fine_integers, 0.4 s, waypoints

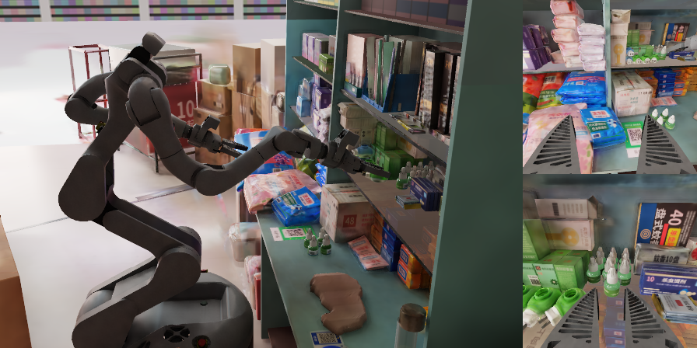R 791 -99 339, 91 14 -38, 16 -99 1, 45. L 339 261 303, 92 0 -39, -1 -100 -2, 119. Base. Camera 217 -1794 966, 8 94 -34, 100 -9 0
79102,-9937,33937,-25357,-2080,-16990,4470,33920,26086,30313,-26083,400,-17296,11864,0,0,0

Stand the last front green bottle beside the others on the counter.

79584,-10000,33981,-25358,-2061,-16972,4632,33905,26084,30314,-26087,399,-17291,11863,-13,0,-1
